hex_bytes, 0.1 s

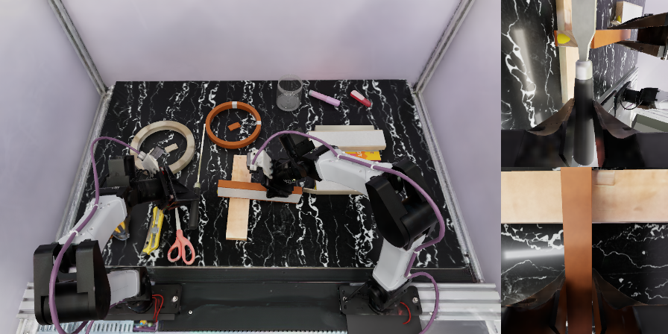R 37 894 465, -68 73 3, 6 1 100, 22. L -172 834 419, 76 50 42, 55 -83 -1, 19. Camera 949, -1 85 52, 100 2 0

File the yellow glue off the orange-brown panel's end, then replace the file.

800800800800800800FFF7F07C682881E7E67CBFFF
